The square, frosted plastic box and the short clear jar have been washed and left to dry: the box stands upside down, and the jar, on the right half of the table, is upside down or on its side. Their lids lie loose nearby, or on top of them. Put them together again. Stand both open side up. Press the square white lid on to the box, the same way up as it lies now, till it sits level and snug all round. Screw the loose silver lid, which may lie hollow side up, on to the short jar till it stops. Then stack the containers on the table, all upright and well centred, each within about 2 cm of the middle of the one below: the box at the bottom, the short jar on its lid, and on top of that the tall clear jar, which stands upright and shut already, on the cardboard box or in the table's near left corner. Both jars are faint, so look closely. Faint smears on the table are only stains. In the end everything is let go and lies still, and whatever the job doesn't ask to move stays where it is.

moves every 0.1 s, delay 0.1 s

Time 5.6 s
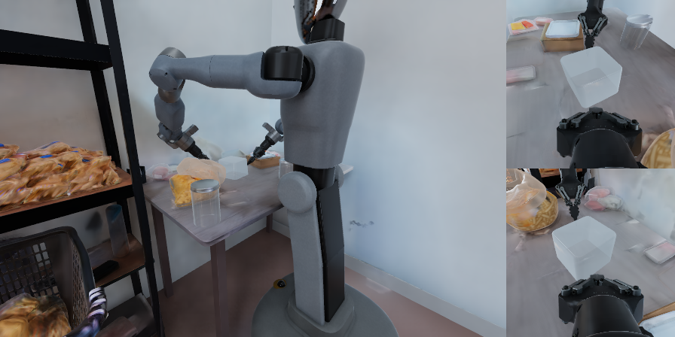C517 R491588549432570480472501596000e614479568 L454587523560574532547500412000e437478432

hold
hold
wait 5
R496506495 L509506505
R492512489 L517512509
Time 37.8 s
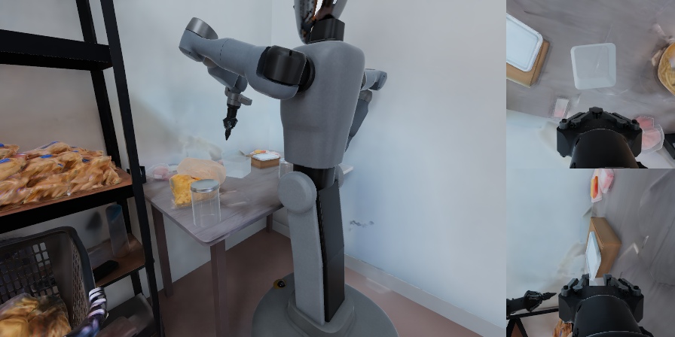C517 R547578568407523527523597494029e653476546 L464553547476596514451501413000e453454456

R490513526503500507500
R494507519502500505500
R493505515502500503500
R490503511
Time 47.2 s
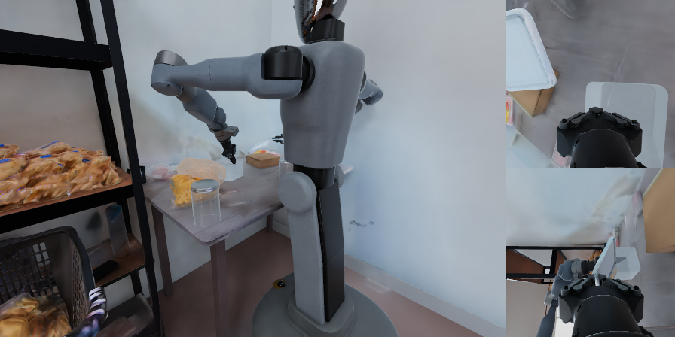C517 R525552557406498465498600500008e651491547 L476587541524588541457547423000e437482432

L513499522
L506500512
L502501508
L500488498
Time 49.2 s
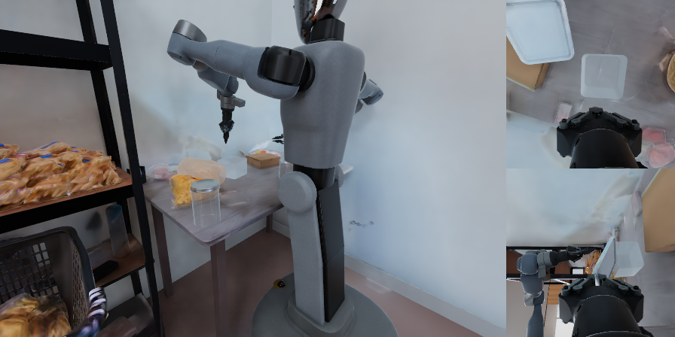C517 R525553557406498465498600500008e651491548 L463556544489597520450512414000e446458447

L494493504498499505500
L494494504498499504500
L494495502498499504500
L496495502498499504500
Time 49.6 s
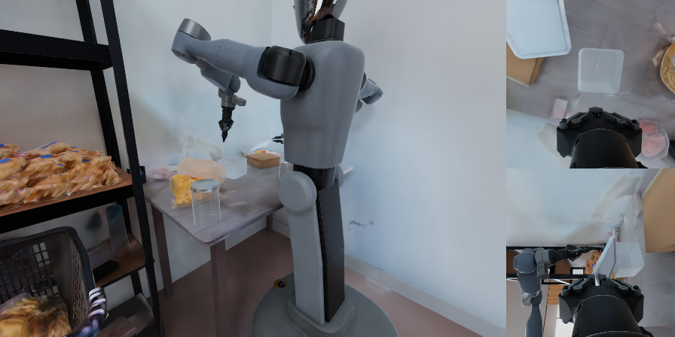C517 R525553557406498465498600500008e650490548 L460555545482597517451506413000e449456451

L496495502498499503500
L496496503499499503500
L496496502499500503500
L498498501
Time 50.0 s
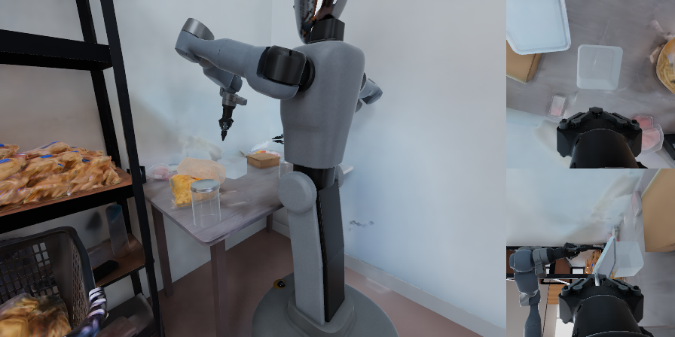C517 R525553557406499465498600500008e650490548 L459553546478597514452502412000e451455453

L499498501
hold
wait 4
R491500496
R481501492500502500492
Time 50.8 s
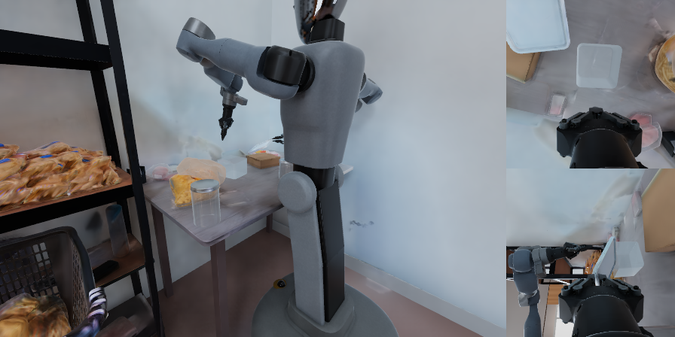C517 R525553557406499465499600500008e650490549 L458553546477596514451501413000e452454454

R471500486
R467499483499501500492
R476498488
R477498487500501501492
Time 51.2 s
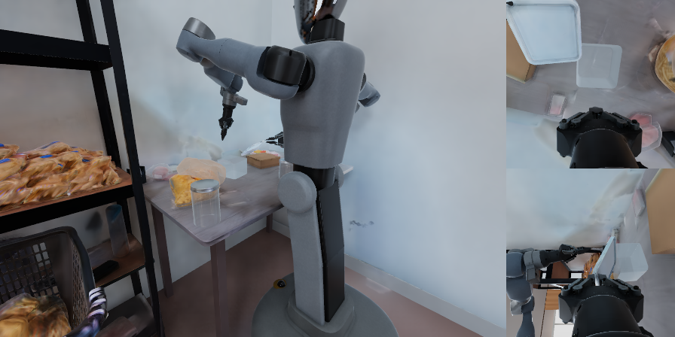C517 R515554553405499468499600500008e648494549 L458553546477596514451501413000e452454454

R470500487500502501492
R476498486
R477498487500501501492
R471501488501503500492
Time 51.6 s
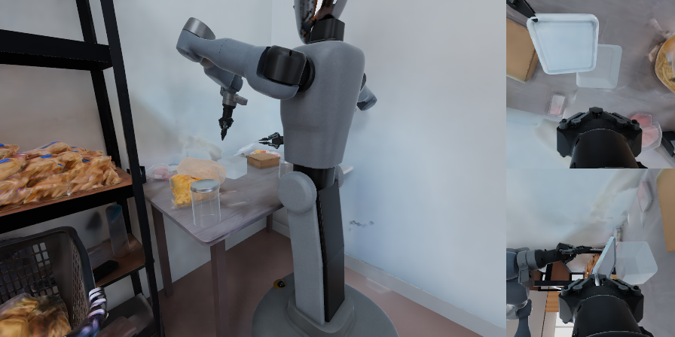C517 R506554549405499470499600500008e645499551 L458553546477596514451501413000e452454454

R476498486
R479497488
R477499491500501500492
R476498488
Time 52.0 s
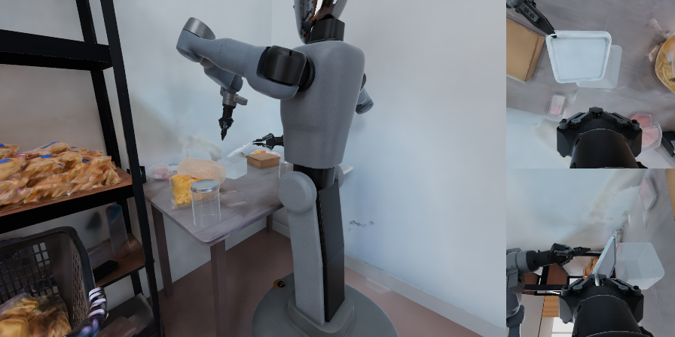C517 R496555545404499473499600500008e642503552 L458553546477596514451501413000e452454454

R486498492
R489499495500501500492
R488499495
R487498492e496513498
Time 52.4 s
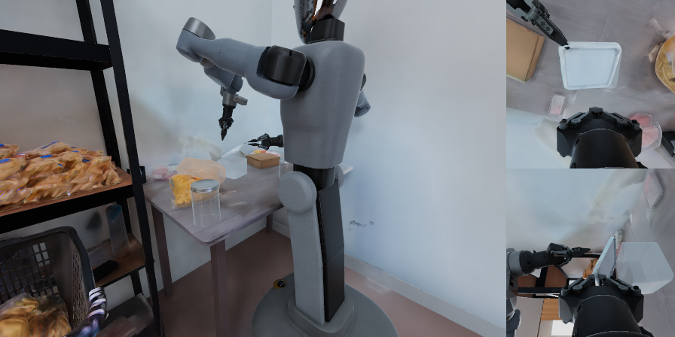C517 R490555542403499474499600500008e640507552 L458553546477596514451501413000e452454454

R489498495e497512498
R493501495499501501492
R495502495
R495501495
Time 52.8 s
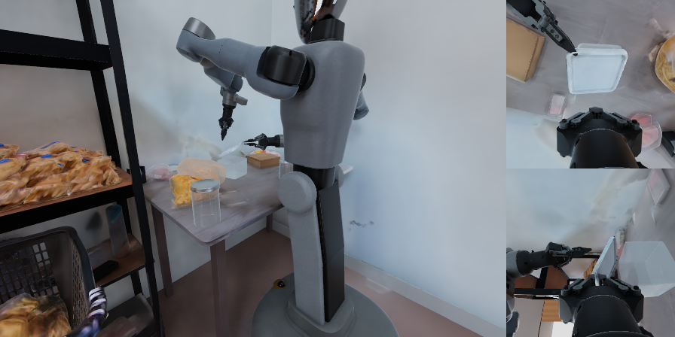C517 R487554541403498475498600500008e638510552 L458553546477596514451501413000e452454454

R494500496
R494500496
R494500497
R496500498
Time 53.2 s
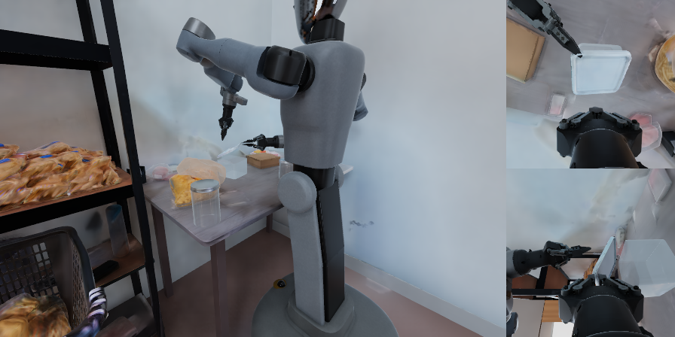C517 R485554540403498475498600500008e637512552 L458553546477596514451501413000e452454454

R498499499
hold
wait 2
R497504498
R495508497
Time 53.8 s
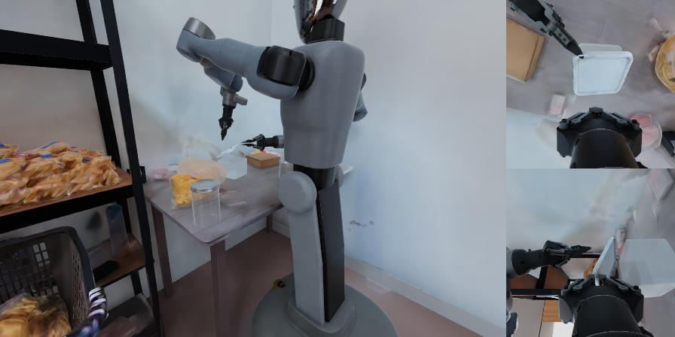C517 R484555539403498475498600500008e636513552 L458553546477596514451501413000e452454454

R496511497
R499512499
R501510499
R501508499
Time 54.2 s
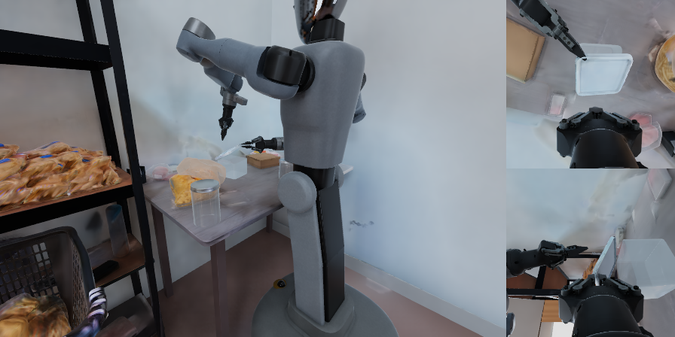C517 R483557539403498475498600500008e635515552 L458553546477596514451501413000e452454454

R503506499
R505505498500499499492
R507505498
R508505499
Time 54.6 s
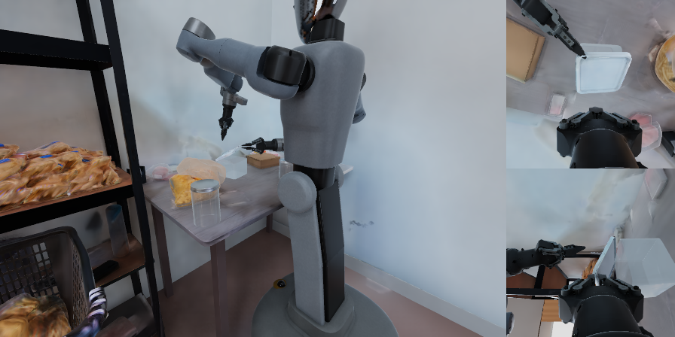C517 R484559539403498475498600500008e635515551 L458553546477596514451501413000e452454454

R507507498500500498492
R507508497
R506511497500500497492
R507515497501500496492
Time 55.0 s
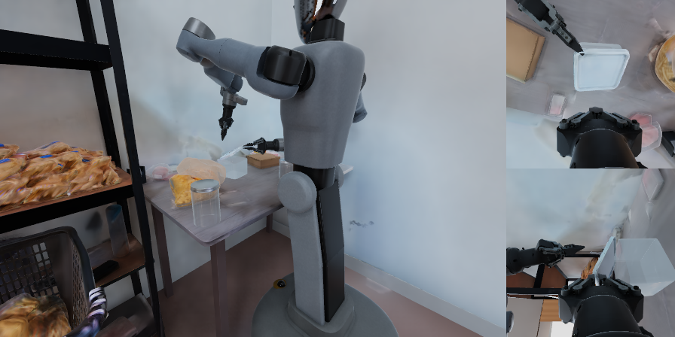C517 R485559539403499475499600500008e636514551 L458553546477596514451501413000e452454454

R507518497501500496492
R507520498501500496492
R507521498500499495492
R506520499500500495492
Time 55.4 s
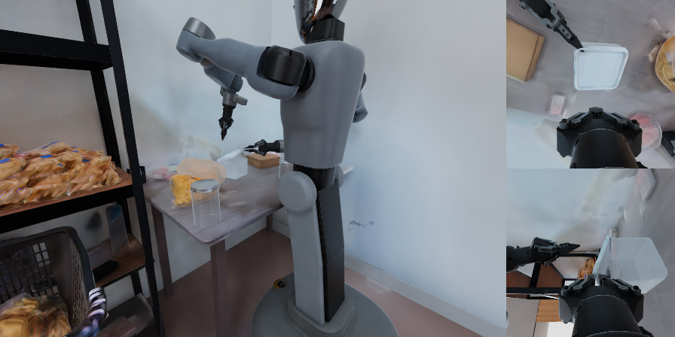C517 R487563538403502475502600502009e637514551 L458553546477596514451501413000e452454454

R504516499500500496491e502504496
R504514499500500497491e502505496
R504514499
R504513499501500497491
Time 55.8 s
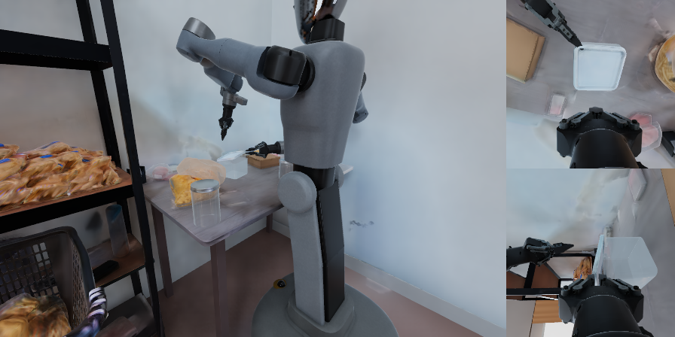C517 R488567538403505475505600502009e637515550 L458553546477596514451501413000e452454454

R503510499
R502510498
R503510498
R503511498
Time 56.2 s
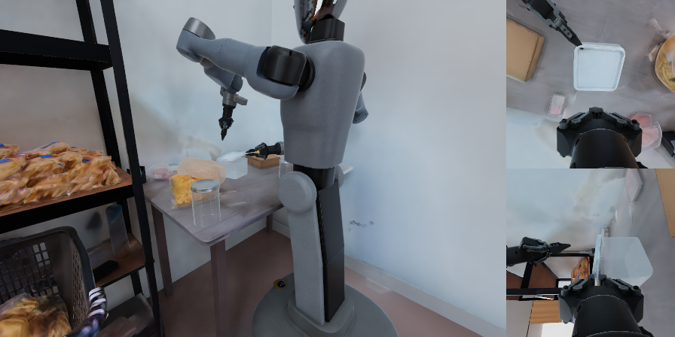C517 R488569538403506475506600503009e637515550 L458553546477596514451501413000e452454454

R503511498500500497491
R503510498
R502508498
R502507499
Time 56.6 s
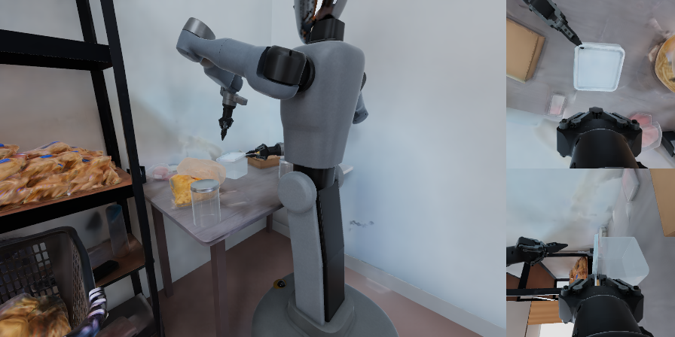C517 R488570538403508475507600503009e637515550 L458553546477596514451501413000e452454454

R502506499
R502506499
R502506498
R502506498
R502505499
R502504499
R501503499
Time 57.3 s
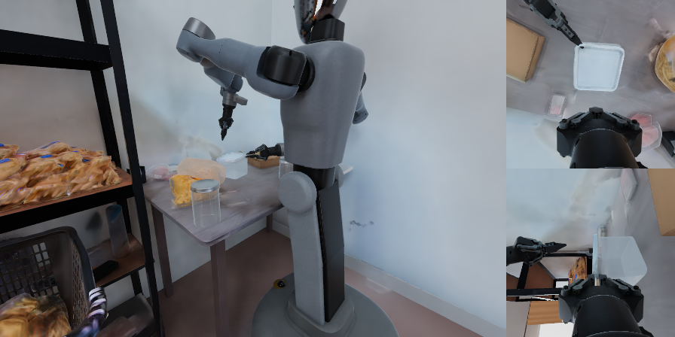C517 R489571538404508475508600503009e637515550 L458553546477596514451501413000e452454454

R501502500
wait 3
R500500500
R500498500
R501497500
R501497500
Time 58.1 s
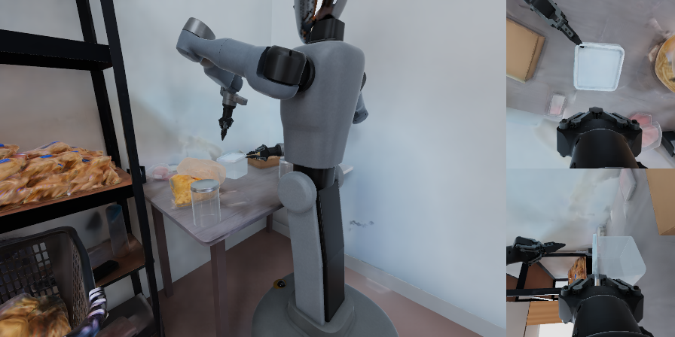C517 R489572538404509475508600503009e637515550 L458553546477596514451501413000e452454454

R502497500500498500491
R503497500
R504497503500498501491
R503495502
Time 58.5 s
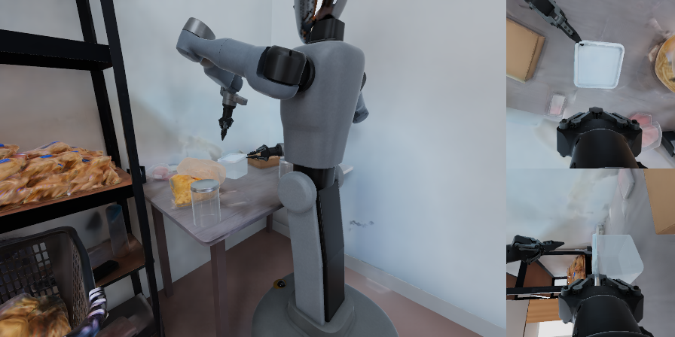C517 R490572537404510473509600502009e638515550 L458553546477596514451501413000e452454454

R501496503
R500495502
R499495502
R499495502
R499495502
R499495502
R499496501
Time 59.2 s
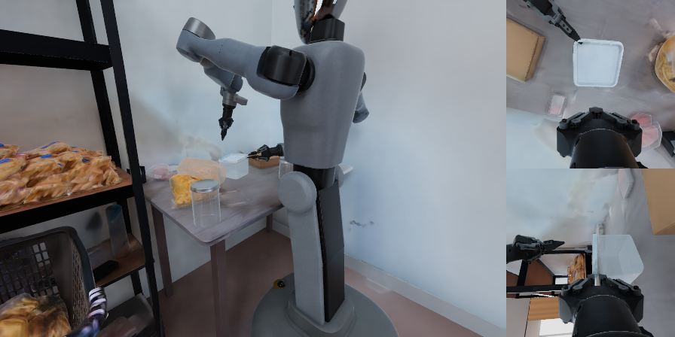C517 R491572538404509472509600502009e638514550 L458553546477596514451501413000e452454454

R499496501
R499497500
R499497500
R499498500
R499498500
hold
R499501500500499501491
R499504500500499502491
R500505500500500501514
R501503499499500500507
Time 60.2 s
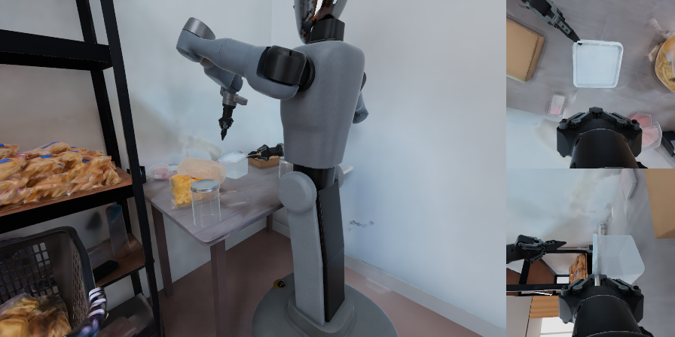C517 R491572538404507471507600503010e637515550 L458553546477596514451501413000e452454454

R501502499
R501502499
R500503499
R500503499
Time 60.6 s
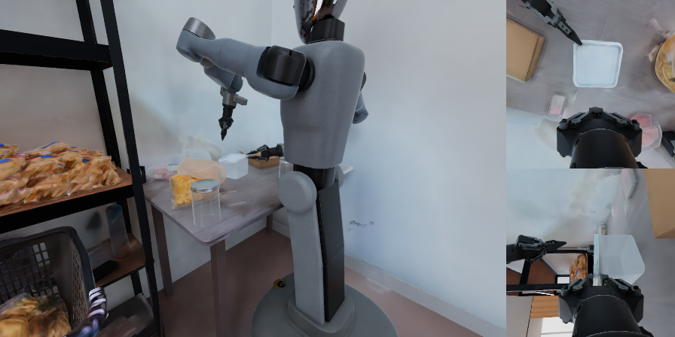C517 R491572538404507471506600503016e637515550 L458553546477596514451501413000e452454454

R500502499
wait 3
R507501502 L510509493
R513501504 L520518486
R515501505 L523520484
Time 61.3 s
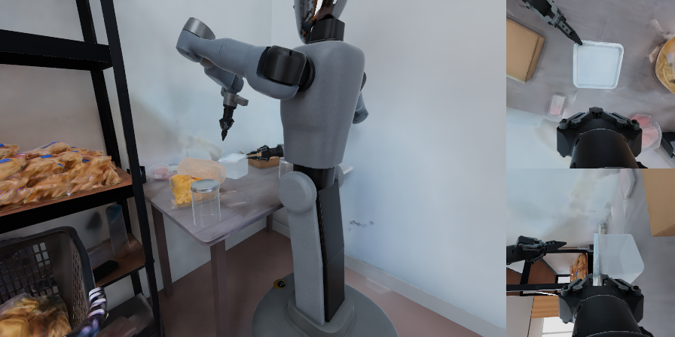C517 R492572538405507471506600502016e638515550 L460554545476596514452501412000e452455454

R522500499 L522520485
R530499493 L520519486
R531499490 L520519486
R522498492 L515514489
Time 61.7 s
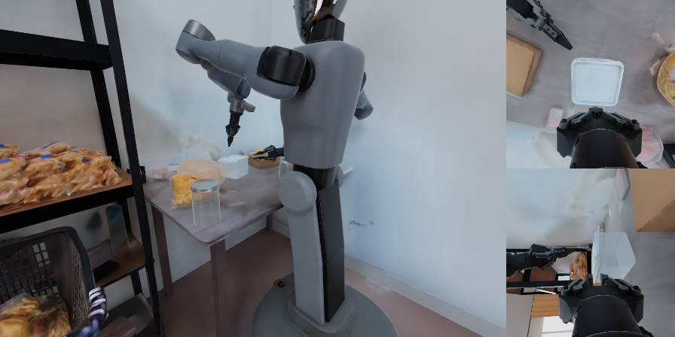C517 R503572537404507471507600502016e643509549 L469562539476596514452501412000e451456454

R510498496 L511514492
R503499498 L508515495
L507516495
L505512496
